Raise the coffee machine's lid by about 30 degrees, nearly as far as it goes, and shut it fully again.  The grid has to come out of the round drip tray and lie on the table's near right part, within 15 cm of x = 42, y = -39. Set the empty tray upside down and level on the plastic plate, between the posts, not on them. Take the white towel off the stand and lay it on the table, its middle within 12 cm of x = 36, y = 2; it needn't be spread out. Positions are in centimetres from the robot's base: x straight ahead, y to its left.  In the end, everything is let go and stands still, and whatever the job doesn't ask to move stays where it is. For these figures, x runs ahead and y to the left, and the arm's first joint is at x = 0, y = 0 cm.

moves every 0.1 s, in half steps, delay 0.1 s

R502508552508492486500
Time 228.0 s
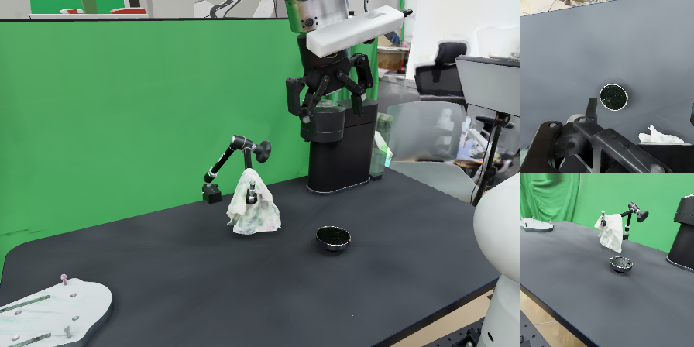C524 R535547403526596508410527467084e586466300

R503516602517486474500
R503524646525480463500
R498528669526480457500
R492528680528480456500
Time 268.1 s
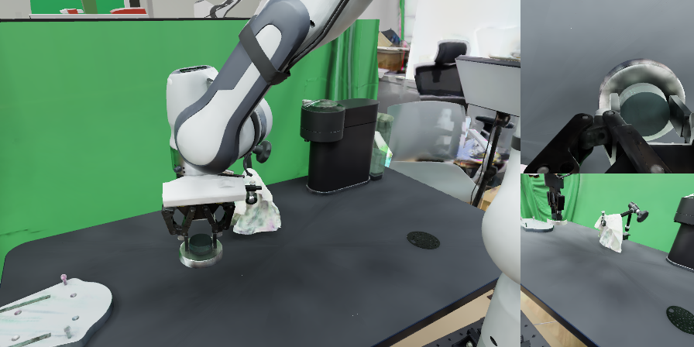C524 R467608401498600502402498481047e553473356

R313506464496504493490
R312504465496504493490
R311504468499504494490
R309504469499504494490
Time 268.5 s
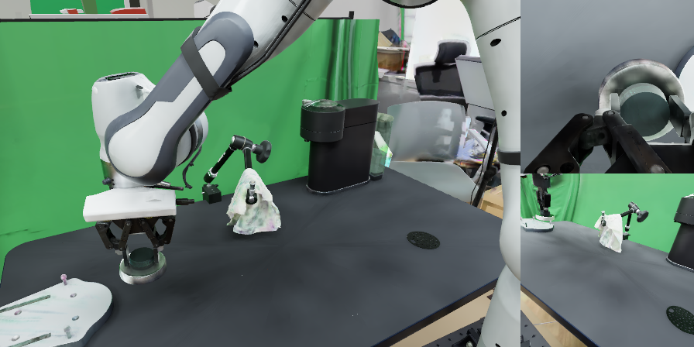C524 R443610392498600500402498481047e541482361

R309506469499506494490
R308504471499506494490
R307504472499506494490
R343500484500504496490
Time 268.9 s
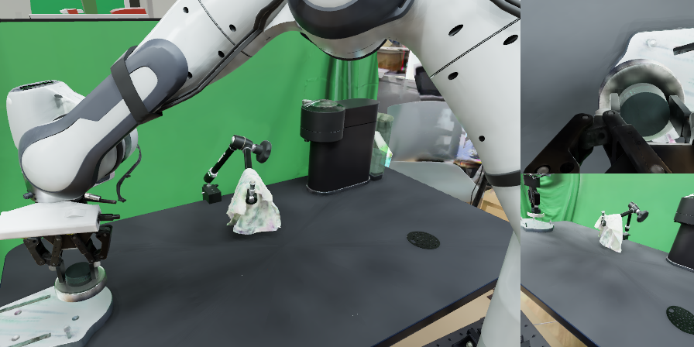C524 R413612382499600500402499482047e523499360

R370494498
R413482517
R452478525
R478478526
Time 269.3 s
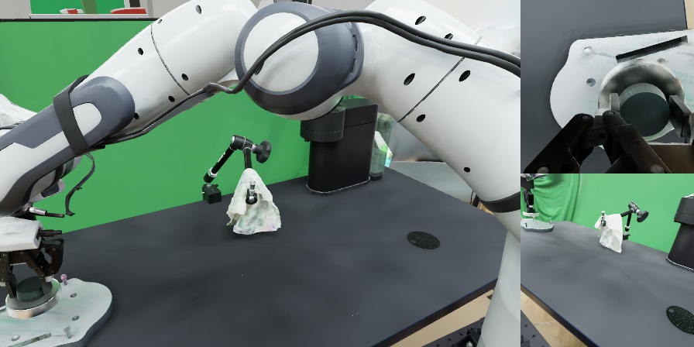C524 R396615378499600500402499483047e511515357

R492476523
R498474517
R501472513
R499474510
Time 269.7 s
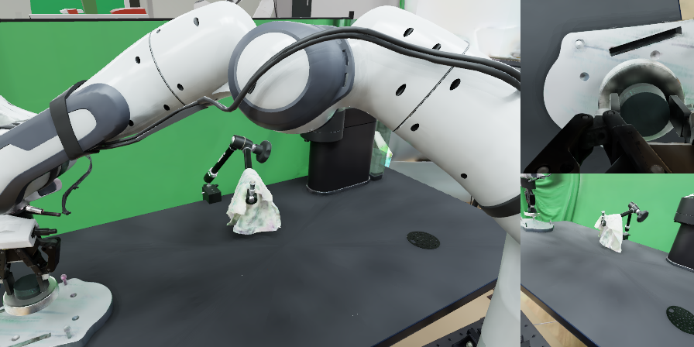C524 R394615379499600500401499484047e510519356

R499482505
R498492501
hold
R501504497
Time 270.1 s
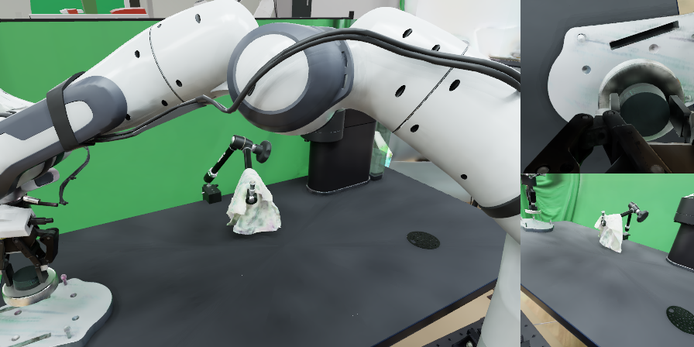C524 R394611381500600501401500485047e509519356

R502504499
hold
hold
hold
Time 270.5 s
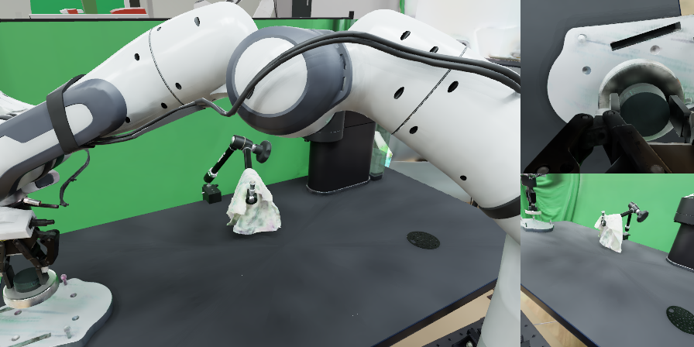C524 R394612381500600500401501484047e509520356

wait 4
R491524500
R481546504
R481548504
R479558503
R479556503
R479550503
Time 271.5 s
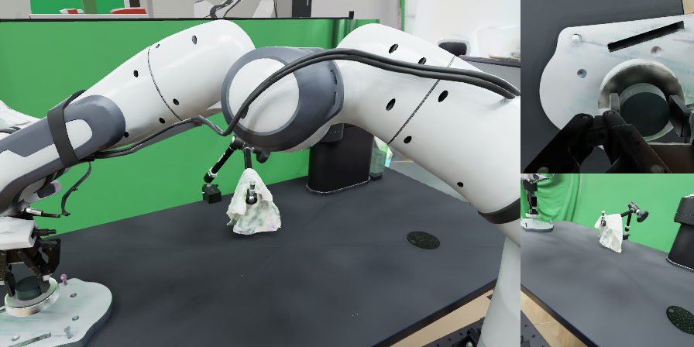C524 R393618381500600499401500484047e508526356

R483544503
R486538503
R490532506
R490526506
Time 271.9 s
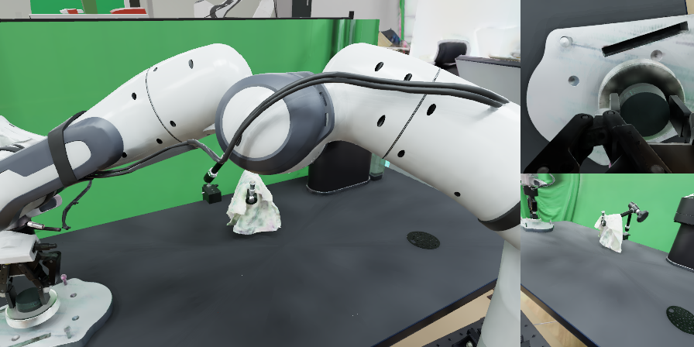C524 R392625381500600498401500484047e506532356

R492522507
R491522505
R491522505
R491520505
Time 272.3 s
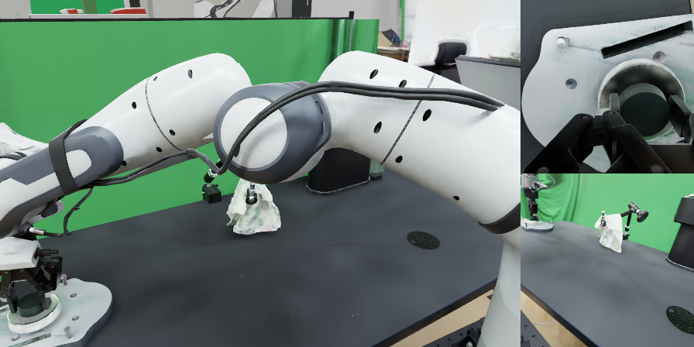C524 R392627381501600497401500484047e506534356

R491514505505500501490
R492510507505500501490
R491506508505500501490
R491506505505500501490
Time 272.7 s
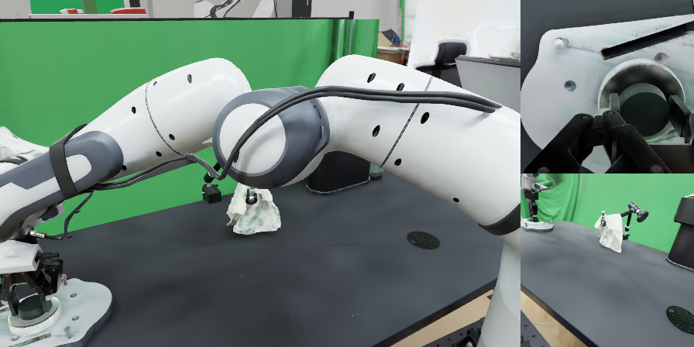C524 R392629381501600497401500484047e506535355

R491506505505500501490
R492506502
R494506501
R497506502
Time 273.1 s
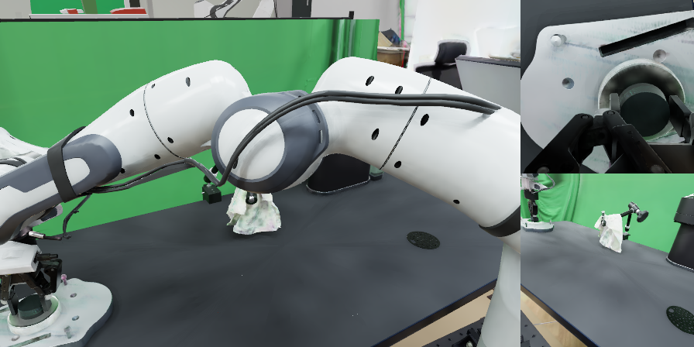C524 R391629381501600499401500484047e505536355

R498506501
R501504502500500500514
R501504502500500500510
R501504502500500500525
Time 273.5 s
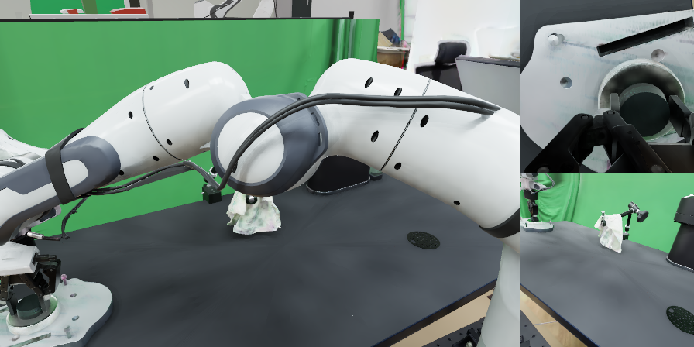C524 R391629381500600500401500484050e505537354

R500504500500500500518
R499498498500500500511
R499492498
R499492498
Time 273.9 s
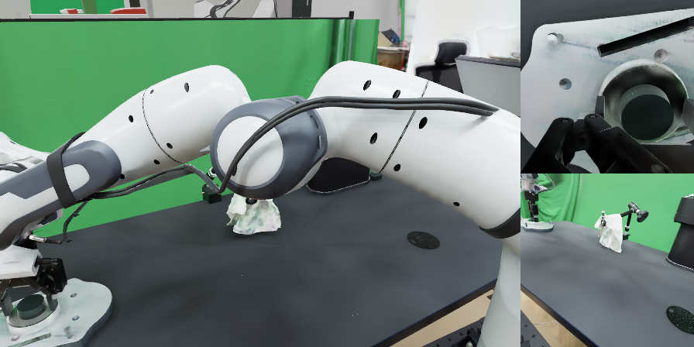C524 R391631382500600500401500484071e505538354

R499494498
R502496499
R503498498
R504498500
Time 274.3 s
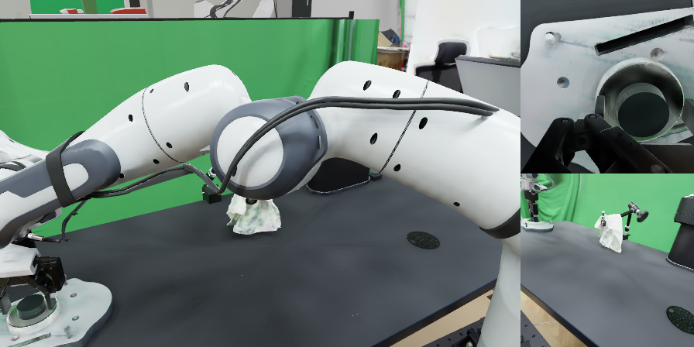C524 R390630382500600500401500484071e505538354

R504498500
R504498500
R504498500
R504498500
R504498500
R504498500
R504498500
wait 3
R502460499
R502420499
